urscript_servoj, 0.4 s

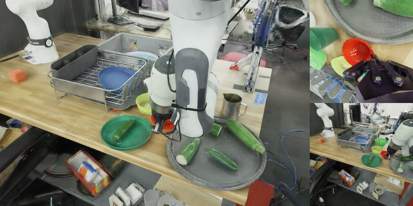R joints 40 39 -33 -134 -34 191 5, 561 81 44, 38 -14 -91, -64 68 -37, 6. Camera -47 369 602, 76 -33 -56, -40 -92 0
servoj([0.6980, 0.6734, -0.5714, -2.3453, -0.5848, 3.3413, 0.0873])
rq_move(239)

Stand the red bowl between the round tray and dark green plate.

servoj([0.7223, 0.6823, -0.5948, -2.3471, -0.5621, 3.3608, 0.0890])
rq_move(254)
